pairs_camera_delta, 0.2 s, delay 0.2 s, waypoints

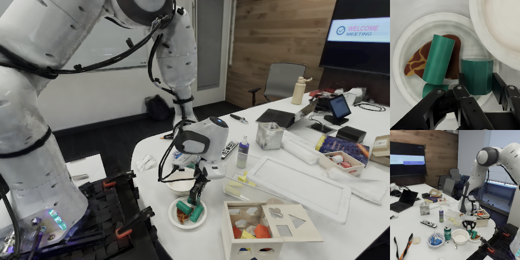R 3 274 761, -23 88 42, 43 -30 85, 37. Camera 636, 0 -89 -46

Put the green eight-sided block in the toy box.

position x=+8 y=-73 z=-47 rotation rx=+0.0 ry=-0.4 rz=+0.6 grip=-37
